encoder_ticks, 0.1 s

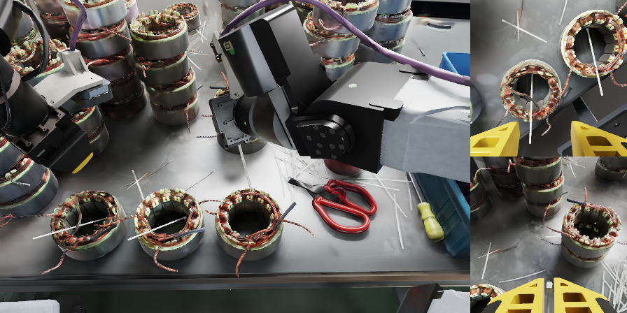R joints 49 69 55 -21 20 13, 281 8 233, 77 36 -53, 43 -90 0, 3. L joints 9 71 75 -85 11 45, 215 231 213, 19 -16 -97, -62 -79 1, 34. Camera -93 -2 539, 67 1 -74, -1 -100 -2
2606,2828,2669,1814,2275,2196,3,2146,2857,2906,1084,2169,2564,34

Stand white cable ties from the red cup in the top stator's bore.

2633,2835,2543,1916,2324,2236,0,2146,2857,2906,1084,2169,2564,34
